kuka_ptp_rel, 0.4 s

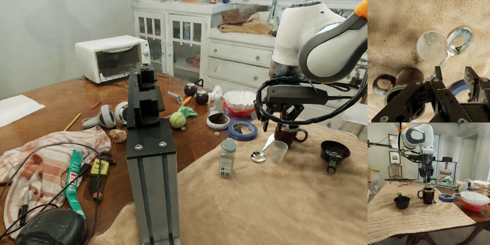R joints -16 4 2 -142 -9 148 60, 474 -127 112, 4 -8 -100, 91 41 0, 37. Camera 391 529 499, 45 -73 -52, -86 -52 -1

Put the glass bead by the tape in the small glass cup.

PTP_REL {A1 0.37, A2 8.96, A3 0.03, A4 11.59, A5 -0.04, A6 -2.68, A7 0.14}
GRIP(38.3)
